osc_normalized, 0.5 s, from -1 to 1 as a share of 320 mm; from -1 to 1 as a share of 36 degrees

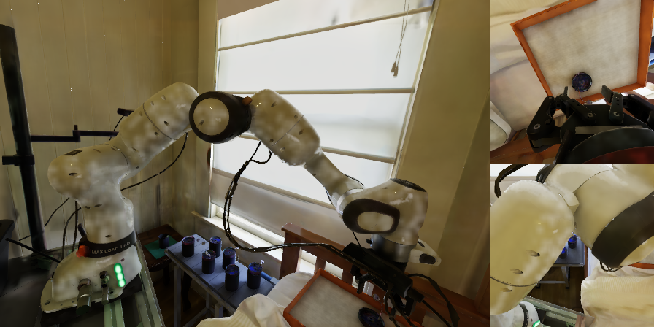R 554 -484 97, 5 1 -100, 9 100 2, 80. Camera -13 -613 556, 59 78 -22, 81 -58 7

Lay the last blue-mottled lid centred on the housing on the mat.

[0.002, 0.004, -0.131, -0.015, 0.071, 0.005, -0.79]
